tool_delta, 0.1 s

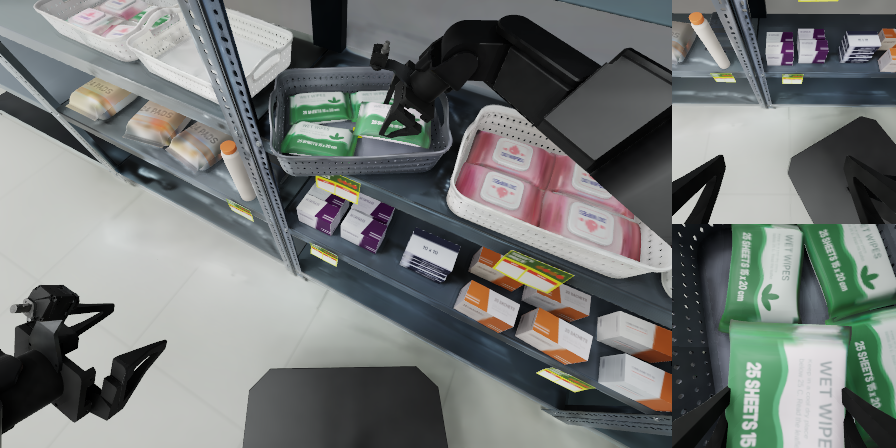R 96 397 460, -53 84 11, 17 -2 99, 72. L -268 405 76, 33 71 62, 88 1 -48, 93. Base. Camera 466, 0 87 50, 100 0 0

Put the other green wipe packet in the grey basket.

R493504509499500500494 L500500500500500500501 B500500500
